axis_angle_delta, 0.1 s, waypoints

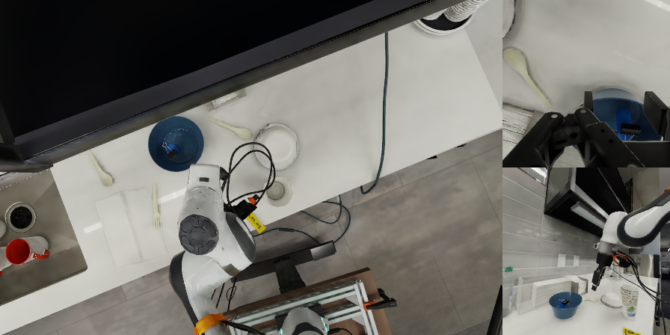R 582 146 164, 30 2 -95, -43 90 -12, 52. Camera 547 25 1013, 4 -1 -100, -28 -96 0

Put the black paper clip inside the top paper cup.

position: 5.2 6.6 -1.2; rotation: 0.74 -0.38 -0.55 9.8; gripper: 5.3
